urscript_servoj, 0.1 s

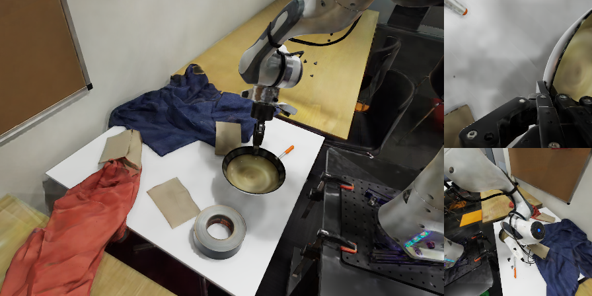R joints -15 34 -13 -122 40 127 -71, 439 -156 96, -9 49 -87, -13 86 50, 4. Camera 409 520 731, 15 -71 -69, -95 -29 9
servoj([-0.2697, 0.5881, -0.2328, -2.1321, 0.7065, 2.2247, -1.2357])
rq_move(244)

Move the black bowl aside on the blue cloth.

servoj([-0.3005, 0.4976, -0.2633, -2.2403, 0.6807, 2.2144, -1.3056])
rq_move(254)
